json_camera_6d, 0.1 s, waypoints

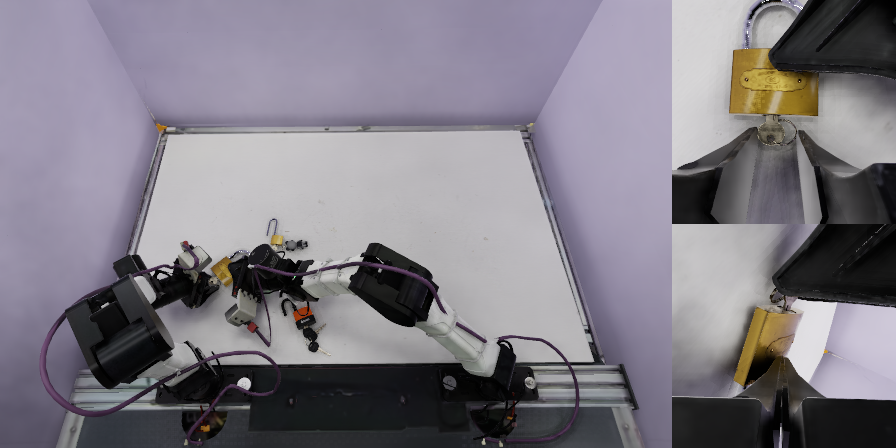R -260 112 1017, -85 14 51, -51 -49 -71, 0. L -306 142 1006, 59 -25 77, 72 60 -36, 29. Camera 953, -2 -51 -86
{"right": {"position": [-0.260, 0.112, 1.017], "rotation": [-0.147, 0.861, -0.487, -0.507, -0.488, -0.711], "gripper": 0.000}, "left": {"position": [-0.306, 0.142, 1.006], "rotation": [0.371, -0.761, -0.532, 0.715, 0.599, -0.359], "gripper": 0.029}}

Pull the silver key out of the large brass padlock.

{"right": {"position": [-0.248, 0.123, 1.031], "rotation": [-0.154, 0.845, -0.512, -0.548, -0.504, -0.668], "gripper": 0.000}, "left": {"position": [-0.312, 0.155, 0.997], "rotation": [0.360, -0.766, -0.533, 0.715, 0.593, -0.370], "gripper": 0.000}}
